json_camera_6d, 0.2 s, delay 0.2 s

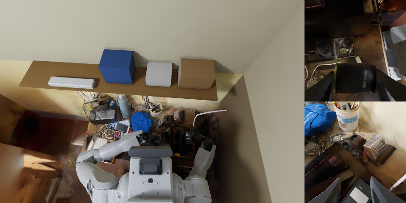R 303 245 1242, -49 -29 82, 79 -56 26, 40. L 42 362 1252, 54 51 67, -25 85 -46, 56. Camera 1477, -2 -45 -89
{"right": {"position": [0.303, 0.245, 1.242], "rotation": [-0.384, -0.776, -0.500, 0.786, -0.559, 0.265], "gripper": 0.040}, "left": {"position": [0.042, 0.362, 1.252], "rotation": [0.806, -0.080, -0.587, -0.248, 0.855, -0.456], "gripper": 0.056}}

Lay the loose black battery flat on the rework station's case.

{"right": {"position": [0.308, 0.240, 1.241], "rotation": [-0.383, -0.781, -0.493, 0.794, -0.552, 0.256], "gripper": 0.041}, "left": {"position": [0.120, 0.359, 1.230], "rotation": [0.769, 0.005, -0.639, -0.351, 0.839, -0.416], "gripper": 0.015}}
